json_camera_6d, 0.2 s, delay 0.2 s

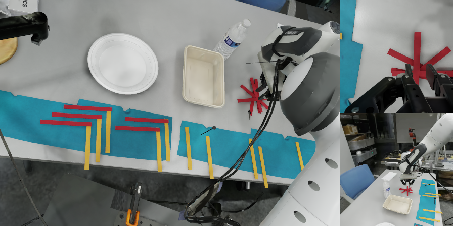R 315 -67 1042, -32 39 86, -19 -92 35, 27. Camera 865, 31 -36 -88
{"arm": {"position": [0.315, -0.067, 1.042], "rotation": [-0.930, 0.051, -0.365, -0.187, -0.918, 0.348], "gripper": 0.027}}

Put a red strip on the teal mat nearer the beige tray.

{"arm": {"position": [0.289, -0.057, 1.073], "rotation": [-0.932, 0.051, -0.359, -0.175, -0.930, 0.323], "gripper": 0.026}}
